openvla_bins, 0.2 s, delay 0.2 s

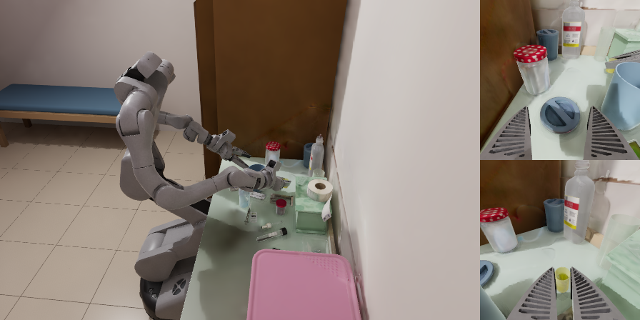R 219 102 1728, 55 7 83, 77 36 -53, 27. L 47 13 1863, 82 46 34, 2 57 -82, 108. Camera 1122, 0 -83 -56

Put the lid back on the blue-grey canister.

128 127 127 128 128 128 57 128 128 128 128 128 128 232
